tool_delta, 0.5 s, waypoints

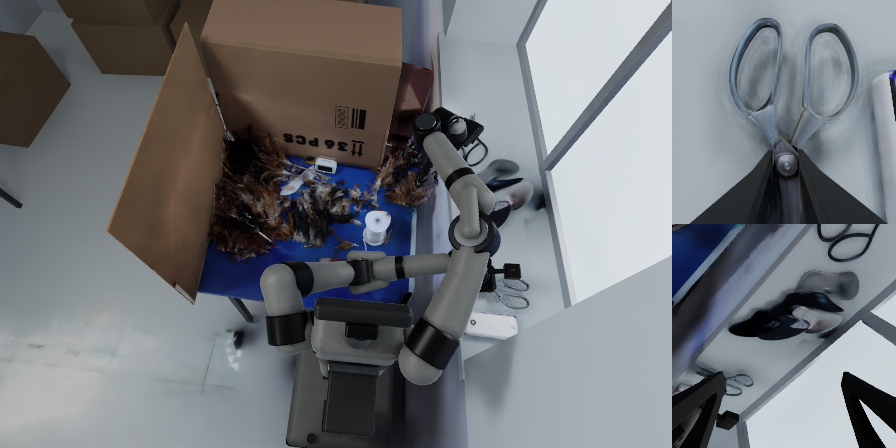R 357 872 683, 38 92 9, 67 -35 65, 89. L 489 1148 389, 58 81 -8, -12 -2 -99, 19. Camera 1392, 1 89 46, 100 -1 0

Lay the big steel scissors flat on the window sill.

R500500500500500500500 L500496514502502500481
